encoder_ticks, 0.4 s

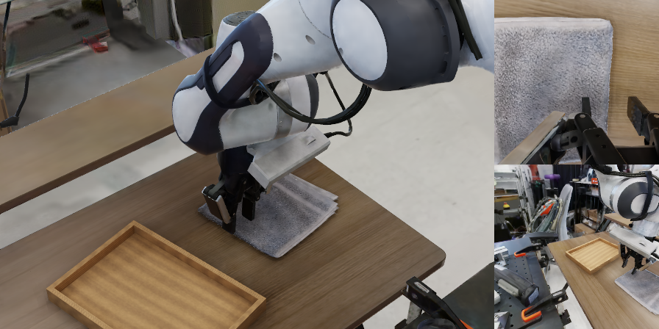R joints -1 53 -5 -93 12 145 -25, 662 -54 36, -2 7 -100, -21 98 7, 42. Camera -75 484 910, 61 -46 -64, -60 -80 0
2033,2653,1993,988,2188,3693,1760,42

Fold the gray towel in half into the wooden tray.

2032,2684,1995,1020,2188,3692,1758,42
